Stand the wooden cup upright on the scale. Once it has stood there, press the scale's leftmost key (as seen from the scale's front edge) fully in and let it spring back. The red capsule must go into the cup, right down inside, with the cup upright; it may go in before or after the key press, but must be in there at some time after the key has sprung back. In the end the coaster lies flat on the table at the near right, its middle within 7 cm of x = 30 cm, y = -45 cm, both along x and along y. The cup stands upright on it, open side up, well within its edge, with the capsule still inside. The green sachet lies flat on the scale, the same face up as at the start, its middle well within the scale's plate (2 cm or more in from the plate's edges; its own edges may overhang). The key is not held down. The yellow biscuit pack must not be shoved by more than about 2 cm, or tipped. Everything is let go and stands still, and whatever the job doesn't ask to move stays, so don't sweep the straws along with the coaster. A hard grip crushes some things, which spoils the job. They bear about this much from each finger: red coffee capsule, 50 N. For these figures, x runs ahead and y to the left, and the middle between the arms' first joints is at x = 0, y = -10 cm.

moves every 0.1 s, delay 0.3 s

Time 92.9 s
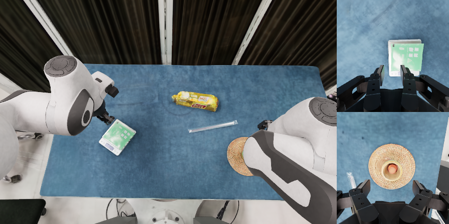C568 R577681291500600500501500400075e557545201 L440683319500600499582500443030e431548227

hold
hold
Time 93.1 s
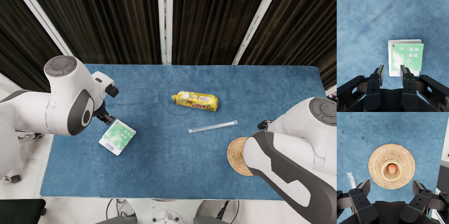C568 R577681291500600500501500400075e557545201 L440683319500600499582500443030e431548227

done
